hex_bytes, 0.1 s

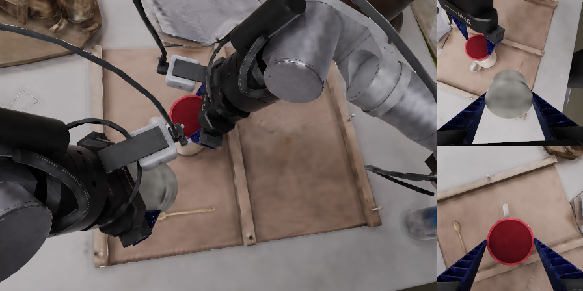R 60 586 264, -42 91 7, 16 0 99, 90. L -19 512 113, 47 85 25, 48 0 -88, 82. Camera 700, 17 93 33, 98 -18 0

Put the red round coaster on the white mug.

8167F68198008008003EB8008008008008008005F5
